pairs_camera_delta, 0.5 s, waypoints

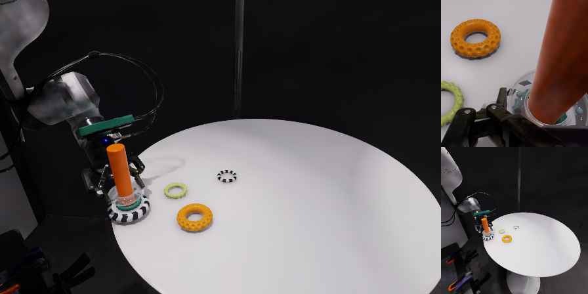R -236 124 745, 54 81 -22, -73 32 -60, 86. Camera 525, -1 -87 -49

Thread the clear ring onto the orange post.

position x=+3 y=+6 z=+9 rotation rx=+1.3 ry=-1.3 rz=-1.0 grip=-40
